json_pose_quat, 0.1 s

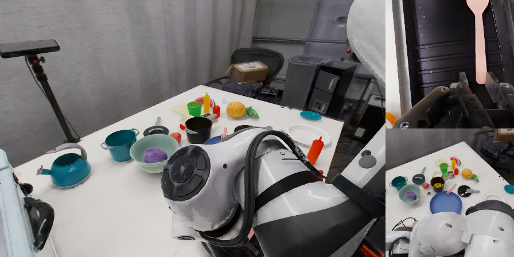R 401 316 25, -9 -41 -91, -99 13 4, 30. Camera 317 569 496, 56 -63 -53, -76 -65 -2
{"arm": {"position": [0.401, 0.316, 0.025], "rotation": [0.175, 0.645, -0.733, 0.127], "gripper": 0.030}}

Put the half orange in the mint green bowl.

{"arm": {"position": [0.401, 0.315, 0.028], "rotation": [0.174, 0.646, -0.732, 0.128], "gripper": 0.029}}
